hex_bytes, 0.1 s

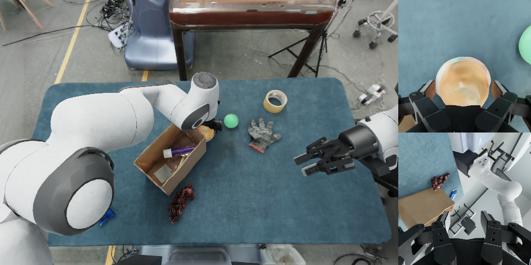R 264 542 147, -86 40 -31, -7 -71 -70, 47. L 8 820 379, 0 100 -1, 97 0 -24, 84. Camera 847, -2 91 41, 100 2 0

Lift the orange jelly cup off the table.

8008008008008008007238008008008008008000D9
